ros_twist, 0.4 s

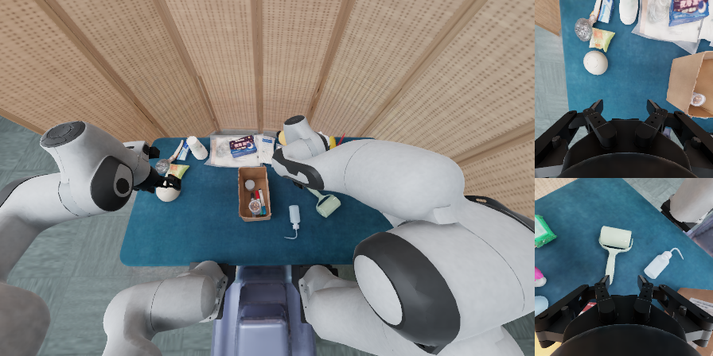R 431 -180 139, -32 -31 -90, -77 64 5, 56. L 322 367 290, 0 0 -100, 15 -99 0, 85. Camera 154 -3 865, 37 1 -93, 4 -100 1

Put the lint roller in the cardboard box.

right_twist: {linear: {x: 0.021, y: -0.047, z: -0.036}, angular: {x: -0.11, y: 0.02, z: -0.18}}
right_gripper: {position: 0.056}
left_twist: {linear: {x: 0.000, y: 0.000, z: 0.000}, angular: {x: 0.00, y: 0.00, z: 0.00}}
left_gripper: {position: 0.085}
